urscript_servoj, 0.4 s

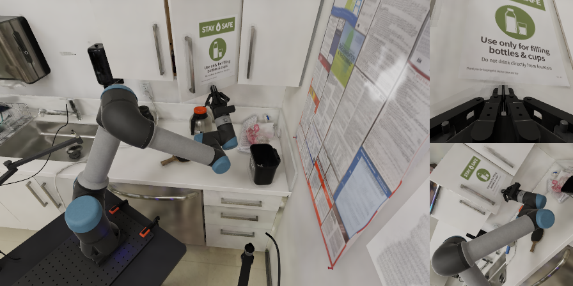R joints -216 -59 98 -125 35 -94, 710 -96 499, 51 64 57, 79 -61 -1, 1. Camera -129 -649 1001, 64 42 -64, 54 -84 0
servoj([-3.7653, -1.0349, 1.7027, -2.1793, 0.6131, -1.6377])
rq_move(252)

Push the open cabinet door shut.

servoj([-3.7108, -1.0964, 1.7430, -1.9832, 0.6314, -1.8519])
rq_move(254)
